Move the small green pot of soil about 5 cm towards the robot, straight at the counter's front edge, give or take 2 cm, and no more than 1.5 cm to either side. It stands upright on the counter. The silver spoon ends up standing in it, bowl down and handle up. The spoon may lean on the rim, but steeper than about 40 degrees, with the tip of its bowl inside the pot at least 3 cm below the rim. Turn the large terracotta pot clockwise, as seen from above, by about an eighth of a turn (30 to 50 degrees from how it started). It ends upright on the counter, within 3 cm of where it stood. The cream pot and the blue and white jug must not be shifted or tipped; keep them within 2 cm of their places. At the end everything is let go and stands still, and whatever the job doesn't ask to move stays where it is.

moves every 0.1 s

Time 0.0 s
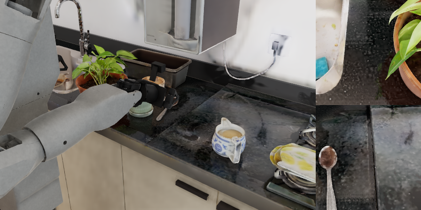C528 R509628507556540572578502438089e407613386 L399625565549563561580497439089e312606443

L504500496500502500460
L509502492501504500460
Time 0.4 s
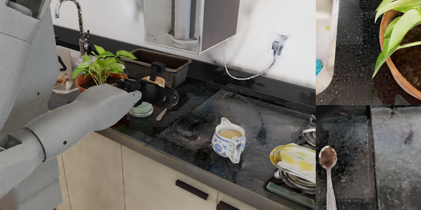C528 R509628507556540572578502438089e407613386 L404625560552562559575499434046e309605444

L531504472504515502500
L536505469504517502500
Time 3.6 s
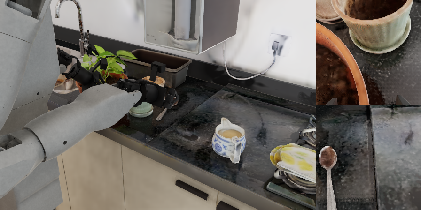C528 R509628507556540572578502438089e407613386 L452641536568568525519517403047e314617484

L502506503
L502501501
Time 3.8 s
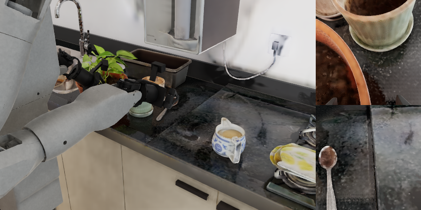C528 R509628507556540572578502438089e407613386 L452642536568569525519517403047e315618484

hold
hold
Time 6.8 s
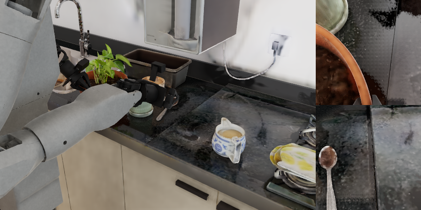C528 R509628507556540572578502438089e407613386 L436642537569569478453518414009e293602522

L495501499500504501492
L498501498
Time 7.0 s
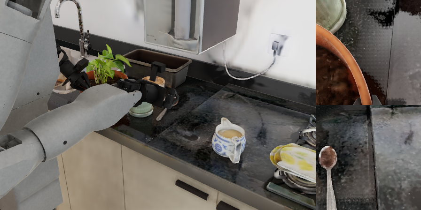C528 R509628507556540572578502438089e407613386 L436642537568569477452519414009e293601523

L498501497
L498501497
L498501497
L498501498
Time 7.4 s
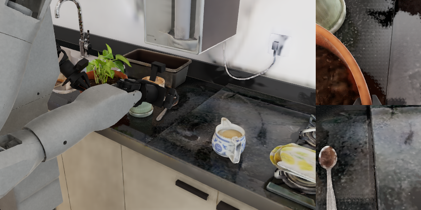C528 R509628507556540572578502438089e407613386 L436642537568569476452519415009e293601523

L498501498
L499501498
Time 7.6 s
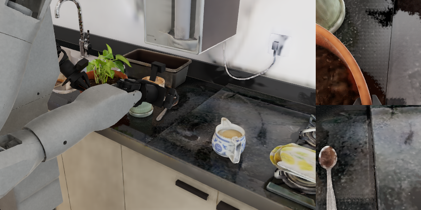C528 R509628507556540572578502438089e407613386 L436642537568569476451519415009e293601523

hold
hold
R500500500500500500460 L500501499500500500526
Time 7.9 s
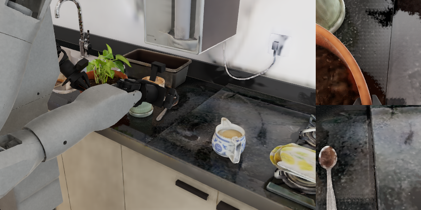C528 R509628507556540572578502438082e407613386 L435642536568570476451518415011e293601523

R500500500500500500460 L500501499500500500526
R500500500500500500460 L501500501500499500520
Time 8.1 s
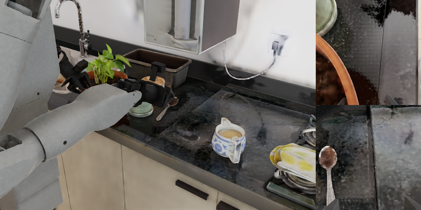C528 R509628507556540572578502438046e407613386 L435643534567570474449516415031e293601523

R500500500500500500481 L502498506
L502497506
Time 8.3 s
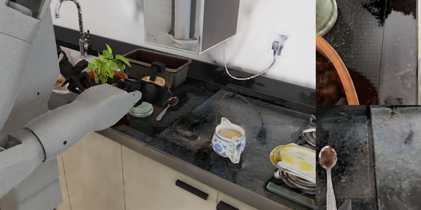C528 R509628507556540572578502438033e407613386 L435642535567570474450517415033e293601523

L501498504
L500499502
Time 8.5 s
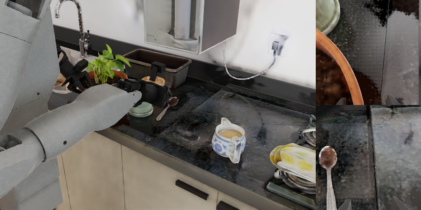C528 R509628507556540572578502438033e407613386 L435642535567570475450517415033e293601523

hold
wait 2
L500495499
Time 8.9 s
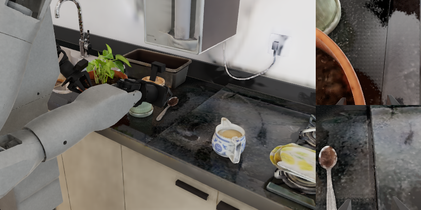C528 R509628507556540572578502438033e407613386 L435642536567570475450517415033e293601523

L499490499500500499500
R498501504499499501500 L499479497499500497500
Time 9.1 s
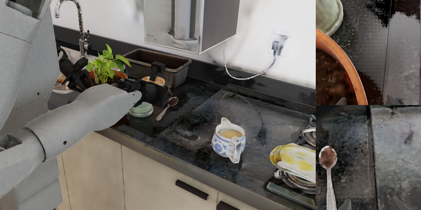C528 R509628507556540572578502438033e407613386 L435639535568569475451518415033e293601523

R496502509497498502500 L498472495498500497500
R491503519494496505500e518507507 L499472493496496496500
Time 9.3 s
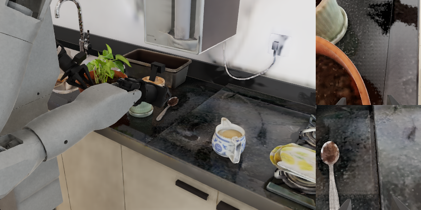C528 R507630509554544572579502439033e408613387 L435633535571566475453518414033e291600522

R489501528493495506500e524511514 L502476493494492495500
R488501537491494507500 L505487490492488495500
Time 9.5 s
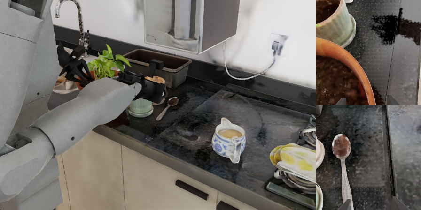C528 R504631514548551571582503442033e413616390 L435629536574563478460516410033e290600519

R487502541489493509500 L510493488491486494500
R485503545488492510500 L511496487490485494500
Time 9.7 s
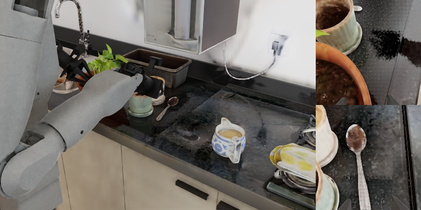C528 R501633522541561568584503446033e418619397 L438628534579559483470512405033e291603511

R487503543488493509500 L511497489490484494500
R493498529494496505500 L507498493494490496500
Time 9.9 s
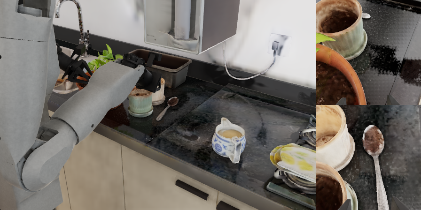C528 R498631530535565567586507449033e426620402 L440627533583555488481508402033e292606503

R493504524491494505500e617493484 L506498492494492497500
R492510526487493506500e629487496 L507497496494490497500
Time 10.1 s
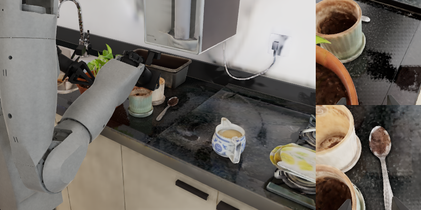C528 R497632532533567566586508450033e437620399 L440627533584553491487505401033e294607498

R490510527487493507500e624483504 L507496498495491496500
R493507525488493506500e609482511 L506498491495495497500
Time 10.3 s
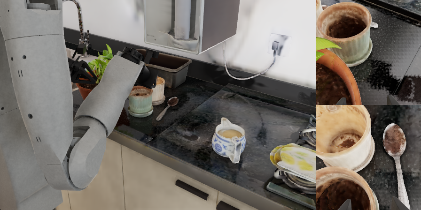C528 R493633537527571565588510453033e450619400 L442626532586551495493501400033e295609493

R501506514489496503500e583484509 L502499495498497499500
R506505506491497501500e557487506 L501498498
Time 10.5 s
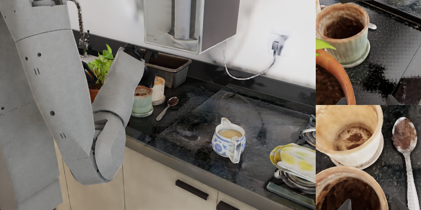C528 R492634539523575561589509455033e462617401 L442626531586550495494500400033e296609491

R509500502496499499500e529492503
R508497501
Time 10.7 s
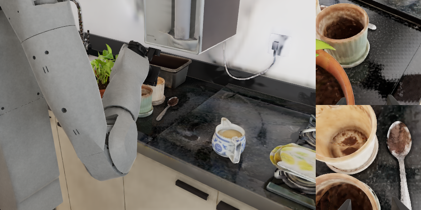C528 R495633540524576560589507455033e468616402 L442626531586550495494500400033e296609491

hold
R498502500
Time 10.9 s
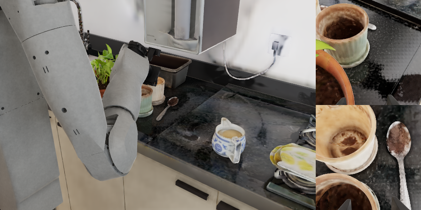C528 R495633540524576560589507455033e468616402 L442626531586550495494500400033e296609491

R498502500
R499502500
hold
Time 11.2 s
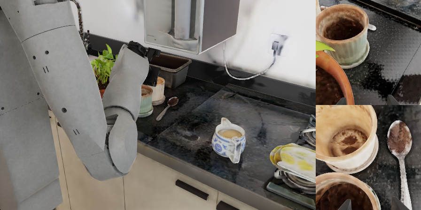C528 R494634540524576560589507455033e468616402 L442626531586550495494500400033e296609491

hold
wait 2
R500503500
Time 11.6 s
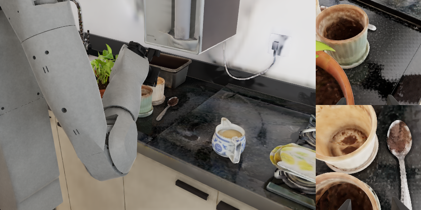C528 R494634540525576560589507455033e467616402 L442626531586550495494500400033e296609491

R500506500499499500500
R501513499497499501500e521492498
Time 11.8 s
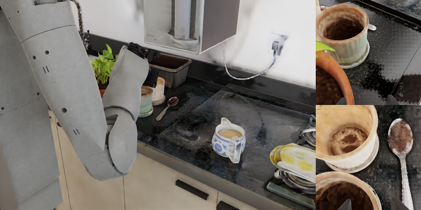C528 R493636539523577559589508455033e468615402 L442626531586550495494500400033e296609491

R502517500496500502500e527490499
R508518500495500501500
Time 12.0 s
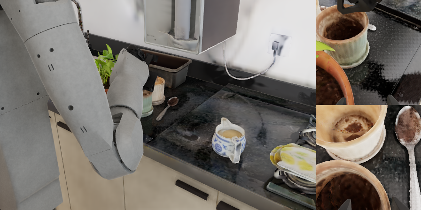C528 R492639539522579558589508456033e471614401 L442626531586550495494500400033e296609491

R500500500500500500500
R500500500500500500500
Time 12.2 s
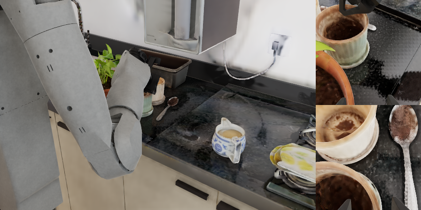C528 R493640539522579557589507455033e470614402 L442626531586550495494500400033e296609491

R499493501
R503500500
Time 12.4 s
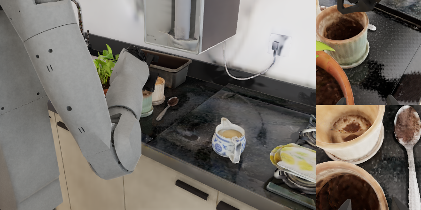C528 R492640539522579557589508455033e470615402 L442626531586550495494500400033e296609491

R502500500
R502499501
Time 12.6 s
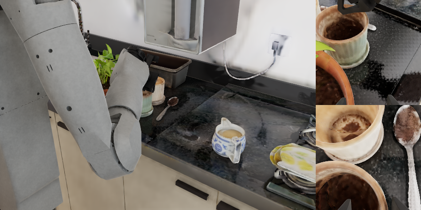C528 R492640539522579557589508455033e470615402 L442626531586550495494500400033e296609491

R502499501
R504498500499500500507
R505497500499500500507
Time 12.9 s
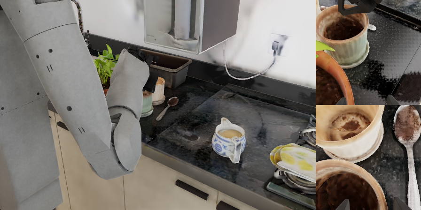C528 R492640539521580556589507456038e471614402 L442626531586550495494500400033e296609491

R508495502499501500500e522492502
R511494502498501500500e529489503
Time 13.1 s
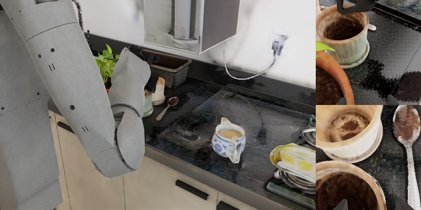C528 R492640539520581555589509455039e474613402 L442626531586550495494500400033e296609491

R512499501
R512505500
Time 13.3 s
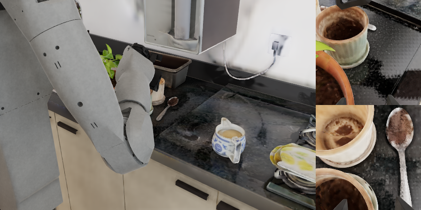C528 R496639539522581555589506455039e478611403 L442626531586550495494500400033e296609491

R503511500e520489497
R498512500e524487496
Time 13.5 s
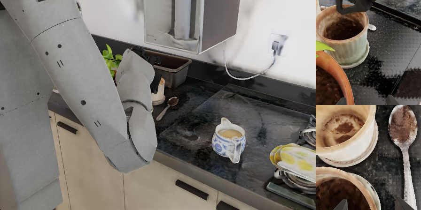C528 R493643539520581555589508455039e481610402 L442626531586550495494500400033e296609491

R504508499
R513500501
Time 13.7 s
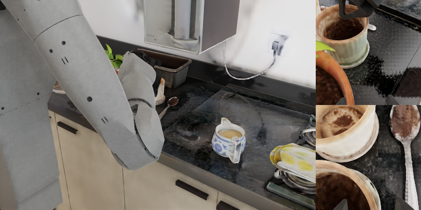C528 R495644539521581554589507455039e484608401 L442626531586550495494500400033e296609491

R505503501
R501506500e516491499
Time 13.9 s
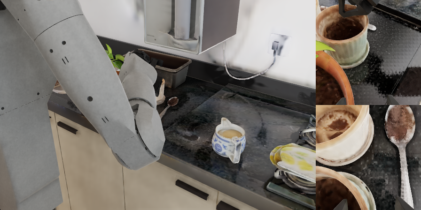C528 R495645539522581555589507455039e485608401 L442626531586550495494500400033e296609491

R500507500e519489499
R505502499
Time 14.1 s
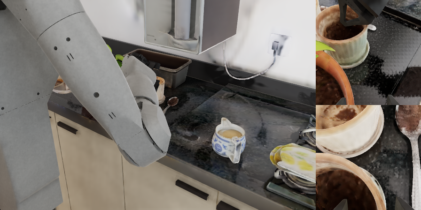C528 R493647539520582554589508456039e488606401 L442626531586550495494500400033e296609491

R510496501
R504498501
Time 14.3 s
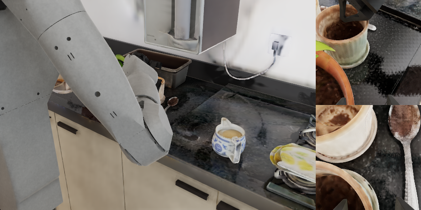C528 R495646539521581554589507455039e489606401 L442626531586550495494500400033e296609491

hold
hold
hold
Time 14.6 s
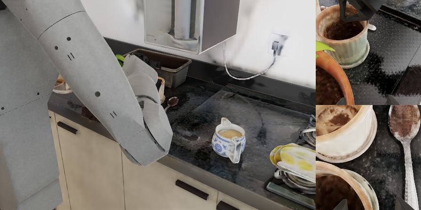C528 R495646539521581554589507455039e489606401 L442626531586550495494500400033e296609491

R501499501500500500461
R501499501500500500461
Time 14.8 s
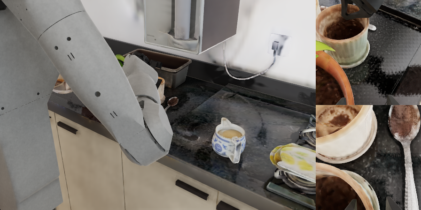C528 R495646539521581555589507455018e489606401 L442626531586550495494500400033e296609491

R500499500500500500476
R500500499500500500488
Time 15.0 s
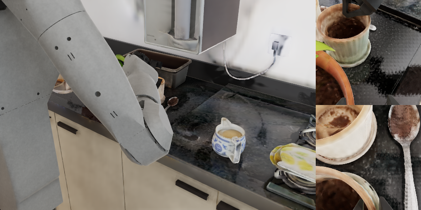C528 R495646539521581555589507455013e489606401 L442626531586550495494500400033e296609491

R500500499500500500488
R500500499500500500488
R500498499
R500495499
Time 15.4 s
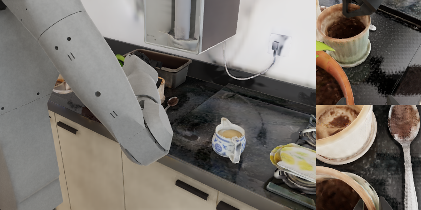C528 R495646539521581554589507455013e489605401 L442626531586550495494500400033e296609491

R497492495
R494489491e510491492
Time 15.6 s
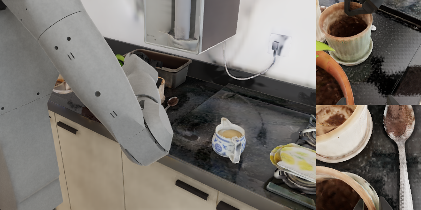C528 R495645537523582553589505454013e489605400 L442626531586550495494500400033e296609491

R488489487e511489487
R487492487
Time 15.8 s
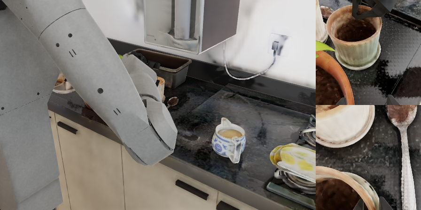C528 R493645534521582552589506455013e491603397 L442626531586550495494500400033e296609491

R492492492
R492496493
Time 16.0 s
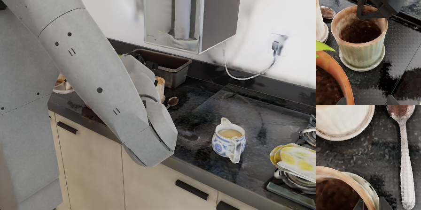C528 R491645532522582553589506455013e491602395 L442626531586550495494500400033e296609491

R492497494
R492497494e505494493
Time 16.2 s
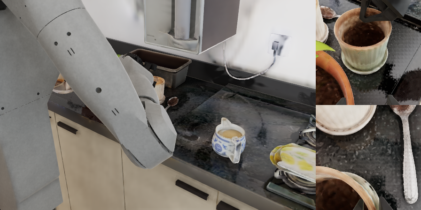C528 R490645530522582553589506454013e491602394 L442626531586550495494500400033e296609491

R494497496e507494495
R497497499
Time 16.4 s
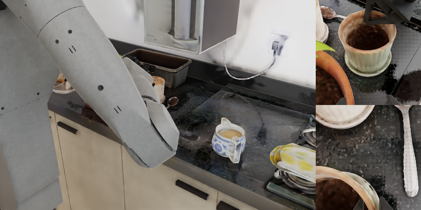C528 R489646528522582553589506454013e492601393 L442626531586550495494500400033e296609491

R499499500
R497501500
